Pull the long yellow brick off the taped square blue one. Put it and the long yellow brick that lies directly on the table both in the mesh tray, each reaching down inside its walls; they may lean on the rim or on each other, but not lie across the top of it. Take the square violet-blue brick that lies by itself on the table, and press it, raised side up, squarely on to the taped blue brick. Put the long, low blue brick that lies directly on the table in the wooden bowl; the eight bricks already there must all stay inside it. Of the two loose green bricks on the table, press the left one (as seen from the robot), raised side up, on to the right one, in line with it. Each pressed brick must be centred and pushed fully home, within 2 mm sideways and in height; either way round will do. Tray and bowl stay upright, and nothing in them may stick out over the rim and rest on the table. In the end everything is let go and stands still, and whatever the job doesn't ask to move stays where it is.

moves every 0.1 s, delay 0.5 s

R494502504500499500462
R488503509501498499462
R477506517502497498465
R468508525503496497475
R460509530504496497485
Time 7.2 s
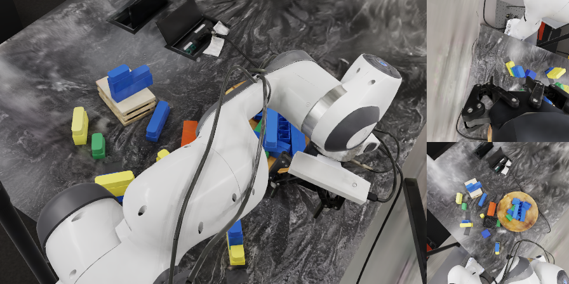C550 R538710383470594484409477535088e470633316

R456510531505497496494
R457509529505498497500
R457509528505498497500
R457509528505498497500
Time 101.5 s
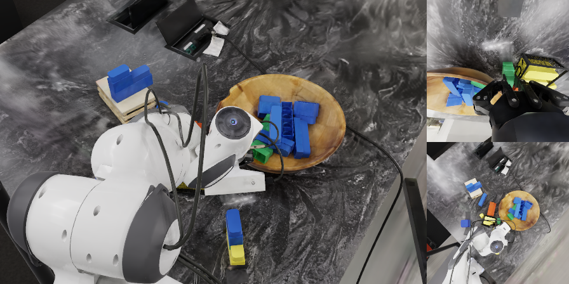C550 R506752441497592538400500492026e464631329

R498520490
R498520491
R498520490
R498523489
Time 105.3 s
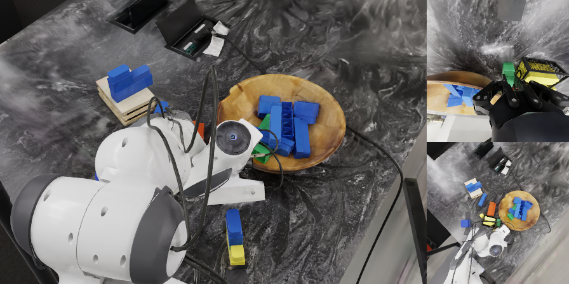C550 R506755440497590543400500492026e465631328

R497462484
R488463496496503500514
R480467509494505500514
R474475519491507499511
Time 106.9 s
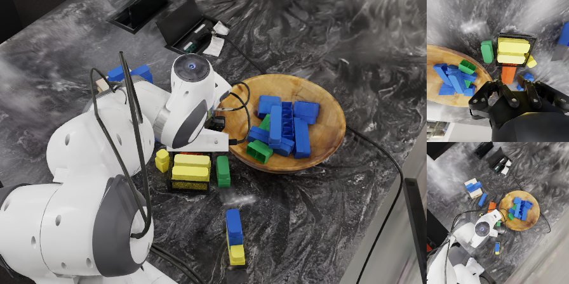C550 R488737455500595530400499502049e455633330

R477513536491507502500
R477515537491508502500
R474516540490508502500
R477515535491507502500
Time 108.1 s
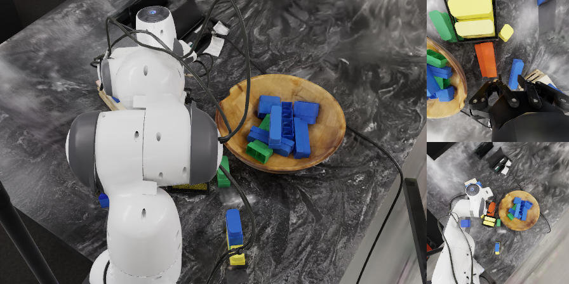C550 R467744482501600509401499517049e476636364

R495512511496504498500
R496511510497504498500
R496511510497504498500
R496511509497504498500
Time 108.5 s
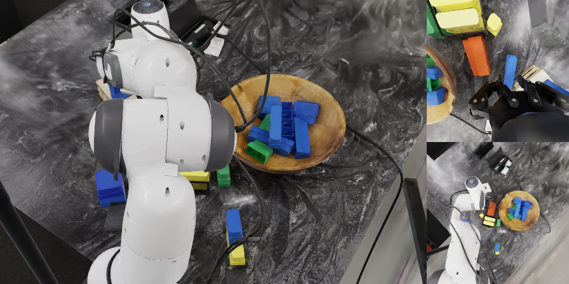C550 R462747487499600504402498520049e481640373

R497510508497503497500
R499508506498503497500
R500506505498503497500
R502504503499503497500
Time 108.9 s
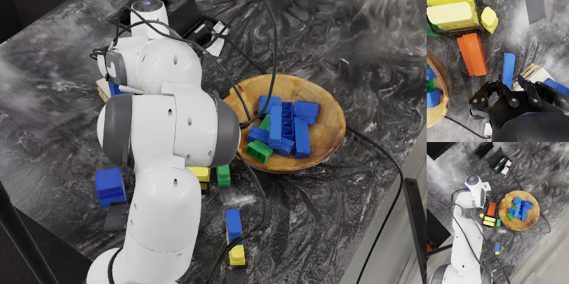C550 R460750490498600502402497522049e483643377

R502503503499503497500
R502503502499503497500
R501503502499502498500
R500503502
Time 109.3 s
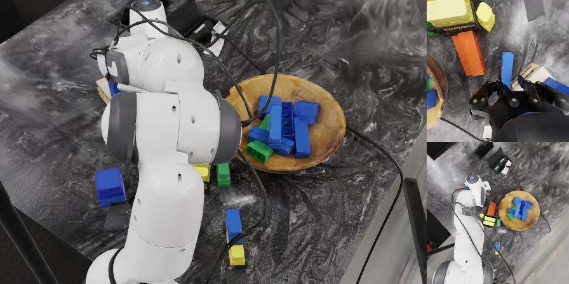C550 R459752491497600501403497523049e484644380

R500502501
hold
hold
hold
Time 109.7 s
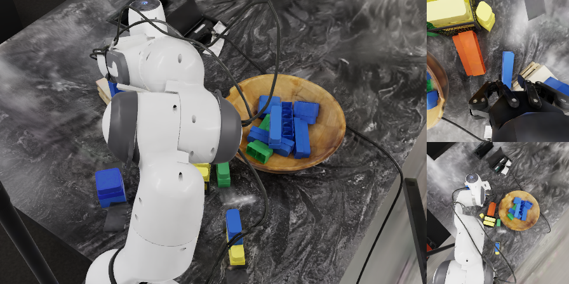C550 R459752492499600500403499524049e484645381

hold
R500507501
R500516502500499499500
R500522502
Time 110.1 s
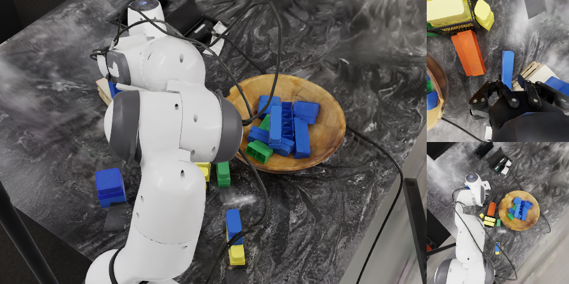C550 R459753492500600500403500525049e484646382

R499525502
R498520502
R498515501
R499509501
R499505501
R499503501
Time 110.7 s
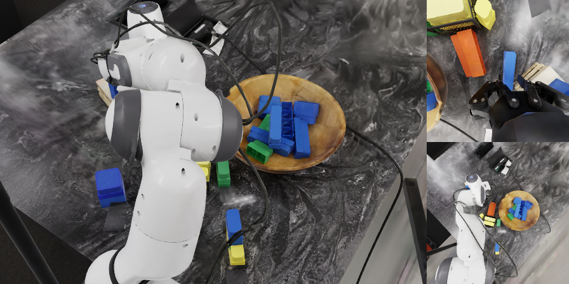C550 R460756492501600498403502524049e485647383

R498503501
R499503500502500500460
R500502498502500500460
R501500498501500500460
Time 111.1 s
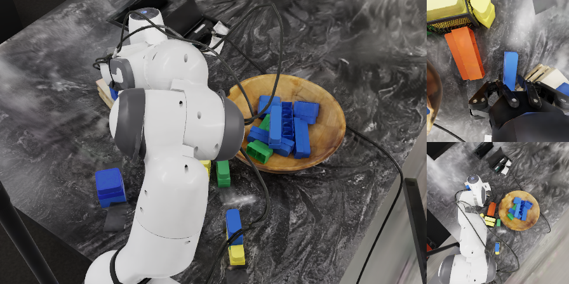C550 R460760492501600497403502524049e485648385

R501498498500500500464
R502497498500500500473
R502497498500500500473
R502497498500500500473
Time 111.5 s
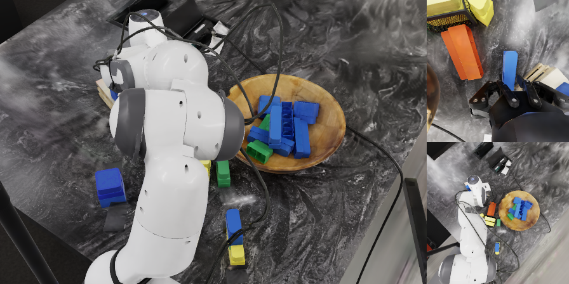C550 R459761492500600499403501524041e485648385

R501497498
R501498499
hold
hold
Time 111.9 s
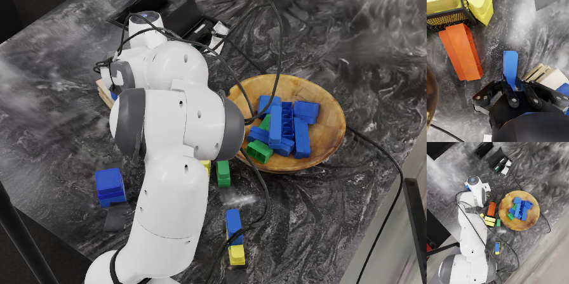C550 R459762492500600500403500524027e485648385

R501493499
R502485499
R506471498
R508459496
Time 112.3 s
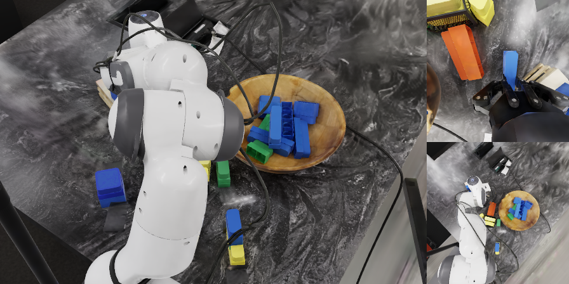C550 R460761492501600500403501524027e485648385

R521449494
R532442493498500501490
R545441493
R553442493498501501490
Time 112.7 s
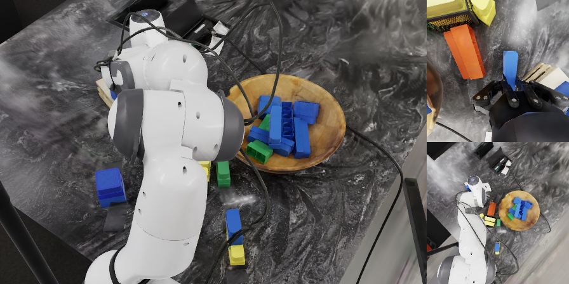C550 R461759492501600501403501525027e485647383

R558446493498501502490
R561450494498501502490
R556462495498501503490
R549472496498500503490
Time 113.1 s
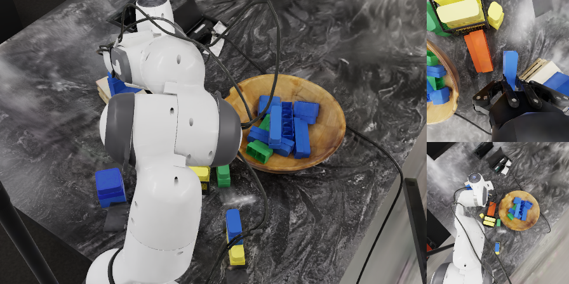C550 R468746492502600502404501527027e484643377

R543480497497500503490
R530486498497499503490
R530495499498499503490
R532502500498499504490
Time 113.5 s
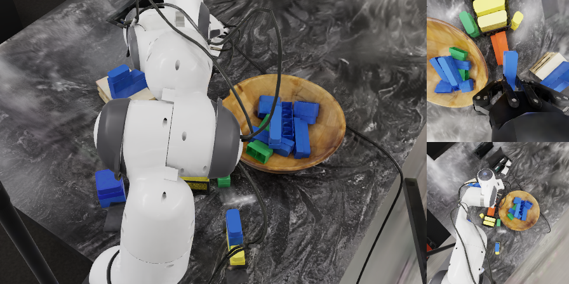C550 R487731489503600502405502531027e483639370

R538508500498499504490
R531508501498499504490
R527517504499499504490
R521524507499499504490
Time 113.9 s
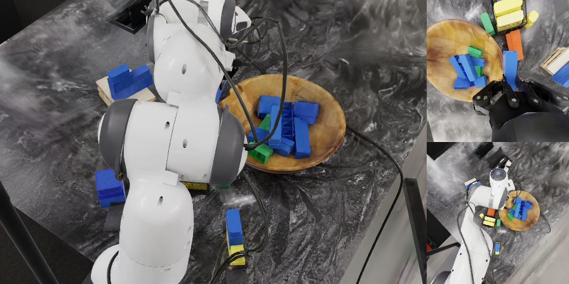C550 R502725488504600501406503533027e485638368

R518527509500499504490
R516528509500499503490
R512522508500498503490
R509520507
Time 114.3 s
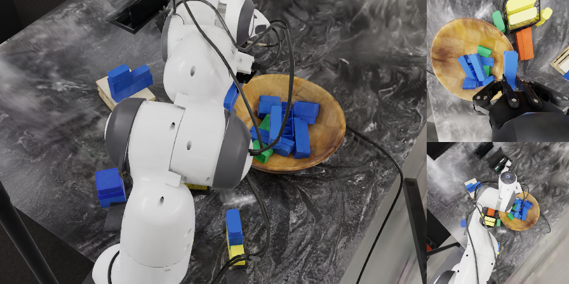C550 R513726485504600500406504535027e487639368

R506518507
R505517507
R505517507
R505517506
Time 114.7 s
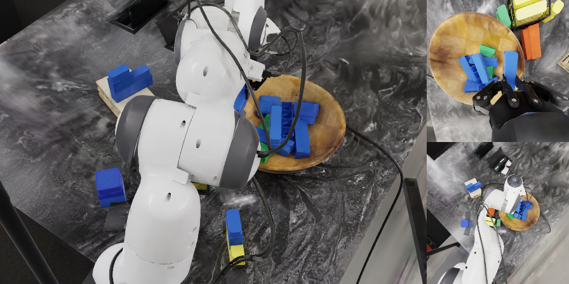C550 R518732485502600500407502536027e490640370

R505517506500498500490
R506516506
R505515506
R505512506
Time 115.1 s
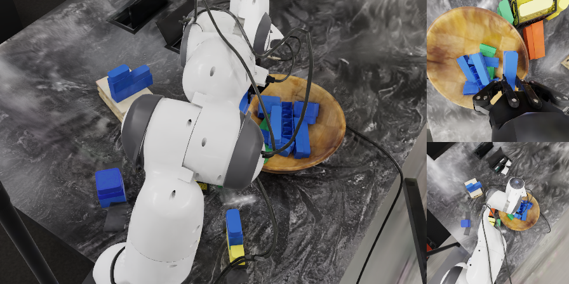C550 R520736485500600499407501537027e492641371

R504510506
R503508506
R503507506
R503507506
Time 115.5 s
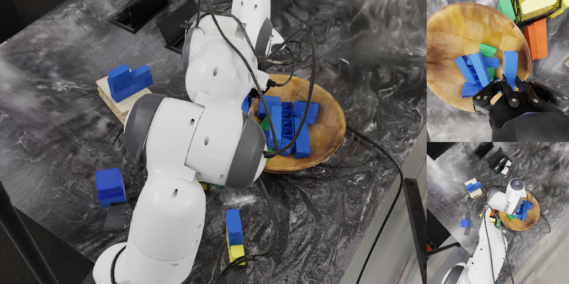C550 R520739485500600500407500537027e493642372

R502506506
R501504506
R500501505
R500498505
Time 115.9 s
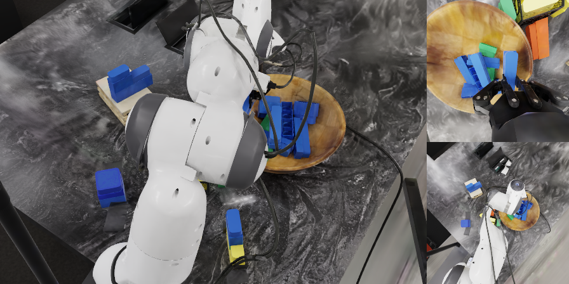C550 R521740485500600500407500537027e493642372

R499497504
R499497502
hold
hold
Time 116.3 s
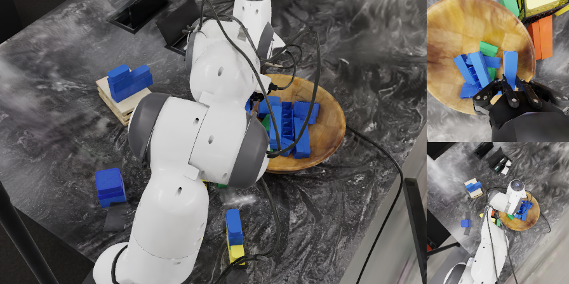C550 R521742486501600499407501535027e494643373

R500500497
R500500497
R500500497
R500500498
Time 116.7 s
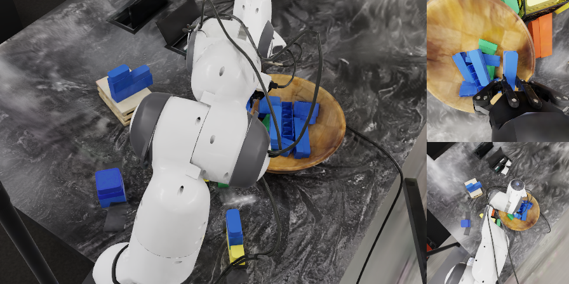C550 R521741487501600500406500535027e495643373

hold
hold
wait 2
R501509501500501500490
R501517503500503500490
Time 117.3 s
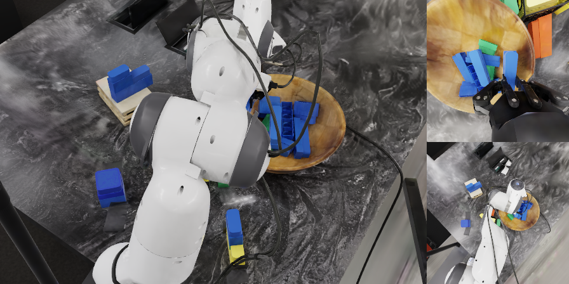C550 R521741487500600500406500535027e495643374

R501524503
R501528503
R501526505502503500490
R500523504502502499490
R500517503502502499490
R499513502502503498490
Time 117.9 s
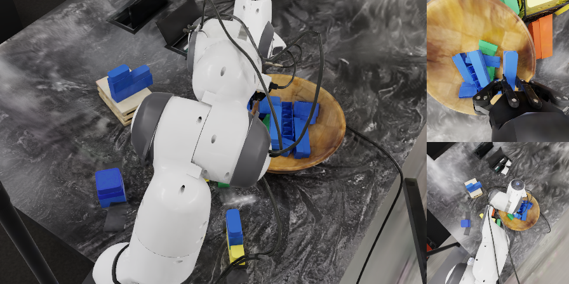C550 R521743486500600498406500535027e495644374

R499508501502503498517
R499505501503503498517
R499496501503503498517
R499488500503503498510
